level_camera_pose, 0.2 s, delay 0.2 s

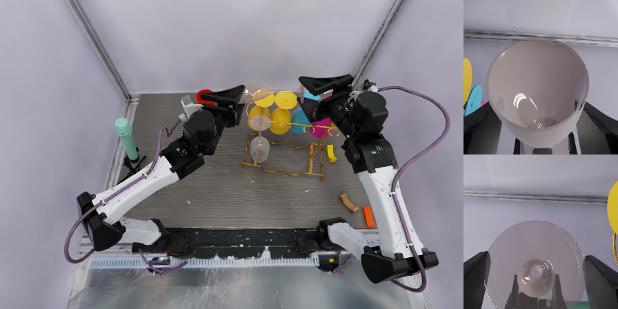R 184 505 483, -38 7 92, 12 99 -2, 70. L 7 524 484, 31 0 95, -7 -100 2, 52. Camera 973, -3 87 49, 100 3 0
R546626371462507592512599498070 L502631371531500595493400502052

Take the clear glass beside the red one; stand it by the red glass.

R546626371462507592512599498087 L501631371530500595493400502039
